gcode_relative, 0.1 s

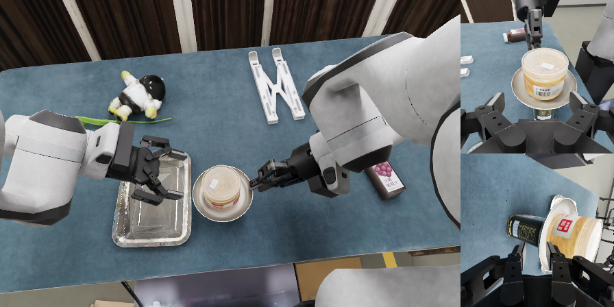R 312 -111 115, -4 75 -66, -9 65 75, 28. L 330 64 160, -9 -86 -51, -99 10 0, 85. Camera 4 -16 824, 49 -4 -87, -10 -100 -1

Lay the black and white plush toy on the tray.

T1 G91 G1 X1.5 Y-5.6 Z3.9 A-0.2 B0.2 C0.1 S28.0
T2 G91 G1 X9.3 Y4.0 Z-0.7 A1.8 B0.6 C1.1 S85.0
